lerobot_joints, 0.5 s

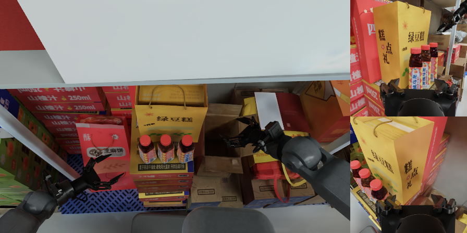R joints 107 30 -134 126 111 -29 -4, 467 -135 109, 52 51 -68, 72 -69 4, 88. L joints 13 20 60 -118 -69 -32 30, 344 266 -1, 61 -76 -22, -78 -63 0, 89. Camera 33 57 1077, 43 0 -90, 4 -100 2
{"right_j1.pos": 107.4, "right_j2.pos": 29.6, "right_j3.pos": -133.9, "right_j4.pos": 125.7, "right_j5.pos": 110.6, "right_j6.pos": -29.1, "right_j7.pos": -4.5, "right_grip.pos": 99, "left_j1.pos": 12.9, "left_j2.pos": 19.6, "left_j3.pos": 59.8, "left_j4.pos": -118.5, "left_j5.pos": -68.8, "left_j6.pos": -31.5, "left_j7.pos": 30.5, "left_grip.pos": 99}

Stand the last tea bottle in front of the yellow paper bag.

{"done": true}
